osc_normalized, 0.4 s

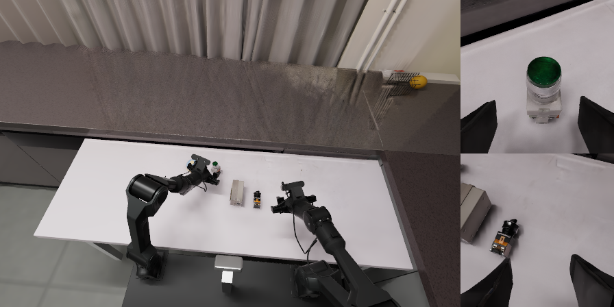R 243 -192 174, 62 24 -75, 36 -93 0, 47. L 404 113 54, 69 -38 -61, -48 -88 1, 70. Camera -164 -8 1015, 57 4 -82, 9 -100 2

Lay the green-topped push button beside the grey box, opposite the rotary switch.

[0.000, 0.000, 0.000, 0.000, 0.000, 0.000, 0.05, 0.073, -0.039, -0.082, 0.000, 0.000, 0.000, -0.39]
